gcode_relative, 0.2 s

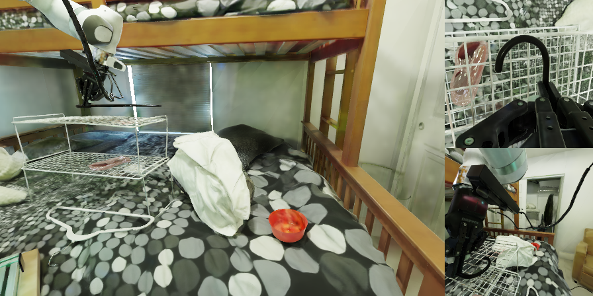R 326 520 411, -35 27 -90, -53 73 43, 7. Camera 228 -480 502, 56 77 -30, 80 -60 -1

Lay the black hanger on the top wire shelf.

G91 G1 X-18.5 Y4.2 Z0.2 A-0.5 B0.6 C0.9 S0.4
